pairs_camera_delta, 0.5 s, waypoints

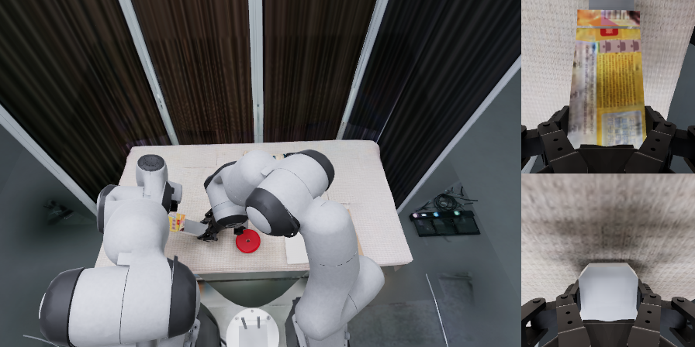R -232 226 1193, -71 42 57, 5 83 -56, 48. L -377 150 1073, -25 55 80, 6 83 -56, 68. Camera 1137, 0 -56 -83

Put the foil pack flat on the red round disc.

R: position x=+20 y=-20 z=-29 rotation rx=+0.6 ry=+16.3 rz=-10.3 grip=-39 | L: position x=-35 y=+51 z=-4 rotation rx=-0.1 ry=+14.6 rz=-8.4 grip=-40
